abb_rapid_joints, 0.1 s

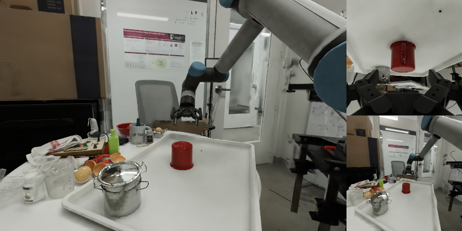R joints -226 -41 79 -80 -67 19, 530 -219 133, -20 76 -61, -97 -25 0, 85. Camera 296 481 309, 38 -91 -18, -92 -39 0
MoveAbsJ [-226.1,-41.3,79.3,-79.8,-67.3,19.3], vmax, fine, tool0;
g_MoveTo 84.7;

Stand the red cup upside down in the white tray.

Stop;
